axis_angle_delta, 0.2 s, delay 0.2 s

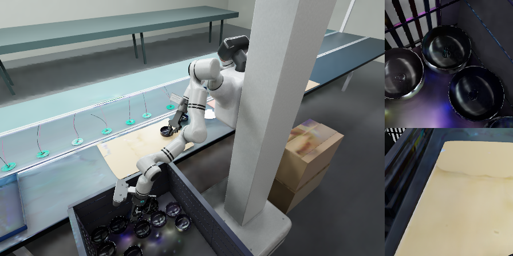R 195 287 45, -11 63 -77, 99 17 -1, 13. L -71 655 -91, 17 30 -94, 87 -50 0, 13. Camera -635 742 790, 64 -47 -60, -59 -81 0

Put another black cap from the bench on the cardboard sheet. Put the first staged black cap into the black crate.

right position: 2.2 -3.2 2.7; rotation: 0.03 -0.10 -0.99 7.6; gripper: 1.3
left position: -0.1 -2.0 4.9; rotation: 0.10 0.00 -1.00 6.6; gripper: 1.3
